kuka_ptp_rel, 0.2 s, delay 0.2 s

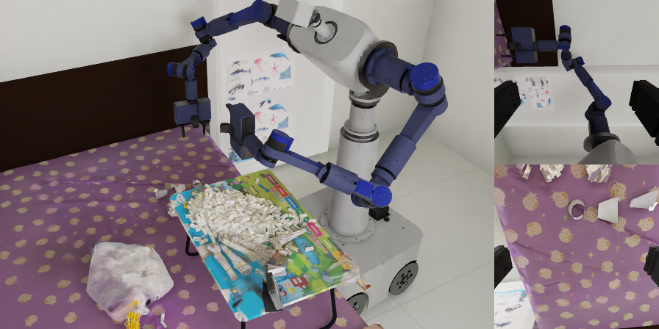R joints -17 30 50 -115 62 93 -34, 372 -443 285, 1 0 -100, 97 -26 1, 82. L joints -13 80 -51 -74 -119 66 -27, 494 42 628, -19 -98 -1, -1 -1 100, 65. Camera 1279 1296 1452, -46 -68 -56, -83 56 0

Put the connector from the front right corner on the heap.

R: GRIP(82.0)
L: PTP_REL {A1 -1.00, A2 1.81, A3 5.30, A4 -1.42, A5 5.08, A6 2.21, A7 7.74}
L: GRIP(66.1)
